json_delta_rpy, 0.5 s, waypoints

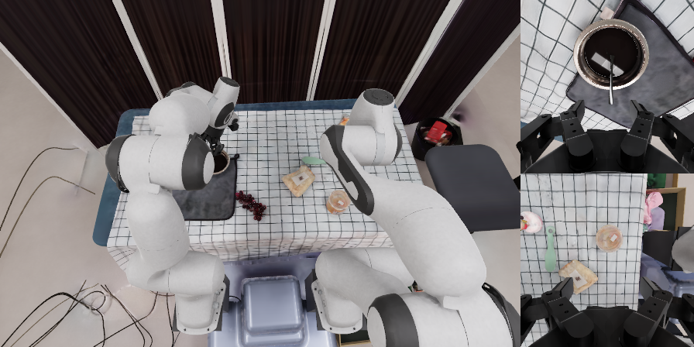R 327 -248 301, -1 1 -100, -100 -2 1, 85. L 508 243 140, -25 37 -90, -79 -61 -3, 60. Camera -141 20 1128, 48 0 -88, -1 -100 -1

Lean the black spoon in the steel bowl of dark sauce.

{"right": {"position": {"x": 0.0, "y": 0.0, "z": -0.1}}, "left": {"position": {"x": 4.7, "y": -12.1, "z": 27.0}, "rotation": {"roll": -2.1, "pitch": 0.8, "yaw": -0.1}, "grip": 1.00}}
